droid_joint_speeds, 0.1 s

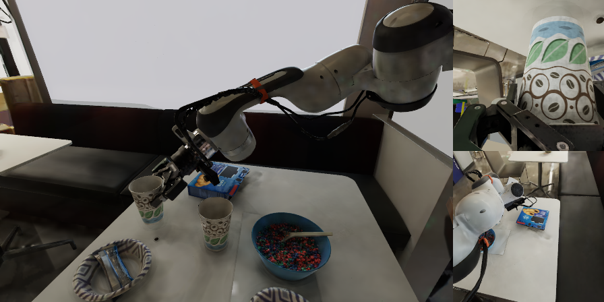R joints -30 83 55 -77 -1 159 -89, 795 218 102, 35 73 -58, -91 41 -4, 81. Camera 330 500 461, 53 -74 -41, -82 -58 -1

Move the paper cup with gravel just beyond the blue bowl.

[0.01, 0.00, 0.00, 0.02, 0.01, -0.01, -0.01, 0.08]
